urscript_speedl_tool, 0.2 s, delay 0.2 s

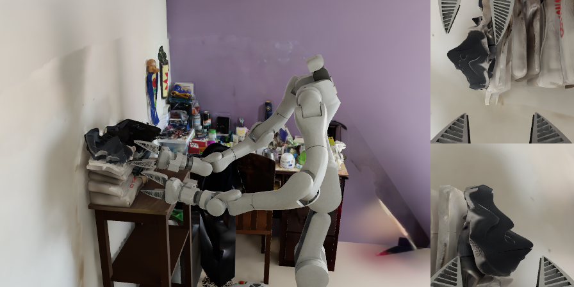R -361 651 1674, -92 -32 -23, 31 -95 9, 85. L -289 715 1504, -91 -8 40, -8 100 3, 70. Base. Camera 887, 0 34 94, 100 0 0

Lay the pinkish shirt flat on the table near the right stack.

speedl(in_tool([-0.018, 0.018, 0.025, 0.66, -0.03, -0.03]), a=5) # right
rq_move(75) # right
speedl(in_tool([0.000, 0.000, 0.000, 0.00, 0.00, 0.00]), a=5) # left
rq_move(106) # left
set_base([0.000, 0.000, 0.00])
